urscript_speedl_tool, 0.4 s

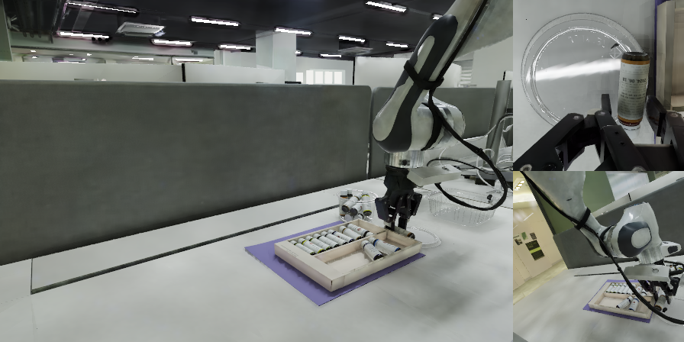R 352 327 757, 0 100 0, -91 0 -42, 34. Camera 350, 0 22 98, 100 1 0

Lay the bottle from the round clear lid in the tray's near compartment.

speedl(in_tool([0.001, -0.001, 0.001, 0.00, 0.00, 0.00]), a=5)
rq_move(149)
